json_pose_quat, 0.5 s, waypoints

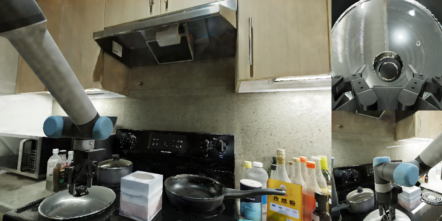R 469 91 51, 0 0 -100, -98 21 0, 69. Camera -123 -373 320, 98 21 8, 20 -98 3
{"arm": {"position": [0.469, 0.091, 0.051], "rotation": [0.002, 0.627, -0.779, 0.000], "gripper": 0.069}}

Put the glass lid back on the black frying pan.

{"arm": {"position": [0.468, 0.091, 0.051], "gripper": 0.029}}
